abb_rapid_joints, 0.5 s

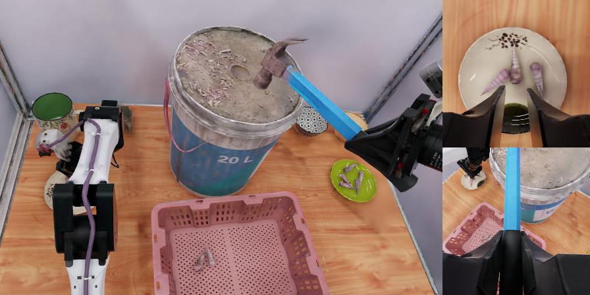R joints 28 86 131 -66 -12 -1, 288 -116 482, 71 61 -35, 63 -78 -7, 21. L joints -1 143 128 -80 -43 -95, 464 388 54, -7 69 -72, 100 5 -4, 28. Camera 6 193 867, 56 -19 -81, -10 -98 16
T_ROB_R: MoveAbsJ [27.9,85.6,131.0,-66.0,-11.9,-0.6], vmax, fine, tool0;
T_ROB_R: g_MoveTo 20.6;
T_ROB_L: MoveAbsJ [-0.6,142.9,128.1,-80.4,-43.3,-94.7], vmax, fine, tool0;
T_ROB_L: g_MoveTo 27.9;

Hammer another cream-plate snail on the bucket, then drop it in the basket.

T_ROB_R: g_MoveTo 0.0;
T_ROB_L: MoveAbsJ [-0.5,143.2,126.3,-78.1,-41.3,-94.1], vmax, fine, tool0;
T_ROB_L: g_MoveTo 27.4;
